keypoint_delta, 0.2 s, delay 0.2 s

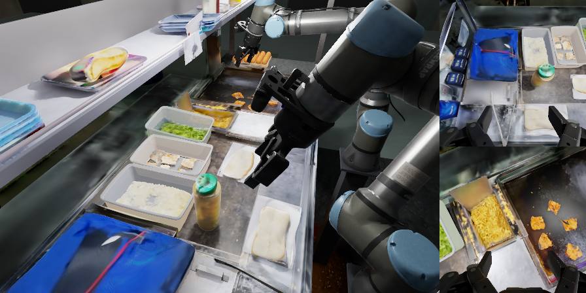R 115 462 1284, -25 95 20, 68 3 73, 88. L 68 345 383, -46 87 16, 31 -2 95, 88. Camera 740, 0 60 80, 100 0 0

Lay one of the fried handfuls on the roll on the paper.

R474657667506505513541508471
